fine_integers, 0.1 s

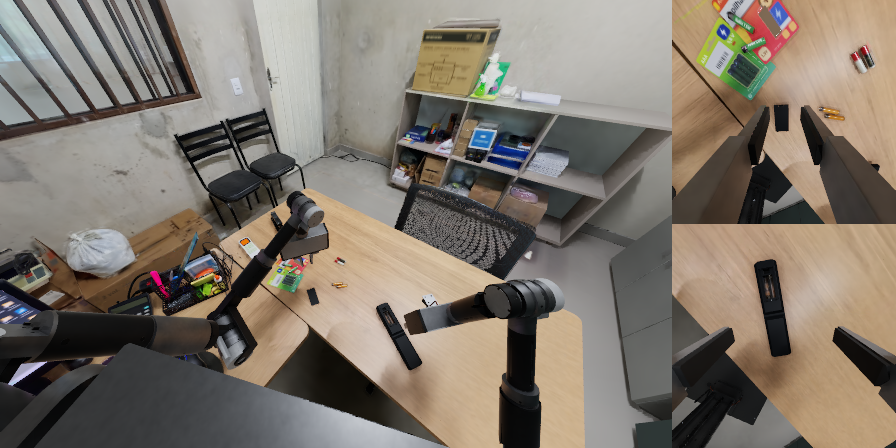R 438 -144 174, 27 14 -95, 44 -90 -1, 82. L 571 236 146, 10 4 -99, 55 -83 2, 26. Base. Head 14 43. Camera 139 20 766, 71 18 -68, 24 -97 0
43848,-14388,17369,-29510,-6869,-4541,8200,57053,23566,14558,-29911,-9062,-1645,2551,0,0,0,2500,7485

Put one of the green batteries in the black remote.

43876,-14386,17395,-29508,-6870,-4558,8200,58203,26411,13266,-28662,-12334,-1251,2483,-16,10,7,2498,7484
